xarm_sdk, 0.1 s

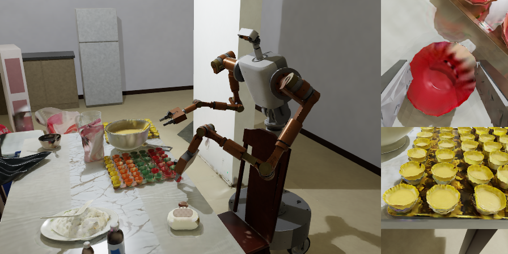R 431 -464 85, 93 -1 -36, -1 -100 2, 84. L 550 226 38, 32 -28 -90, -68 -74 -1, 38. Camera 1016 1677 857, -32 -88 -34, -94 34 0
right.set_servo_cartesian([431.4, -463.8, 85.1, 176.3, -68.9, 3.2])
right.set_gripper_position(850)
left.set_servo_cartesian([550.2, 225.9, 38.0, -179.5, -25.2, -42.7])
left.set_gripper_position(384)

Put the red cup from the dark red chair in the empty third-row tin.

right.set_servo_cartesian([430.7, -465.7, 84.3, 176.3, -68.9, 3.1])
right.set_gripper_position(844)
left.set_servo_cartesian([550.8, 226.9, 68.5, -180.1, -25.4, -42.1])
left.set_gripper_position(358)
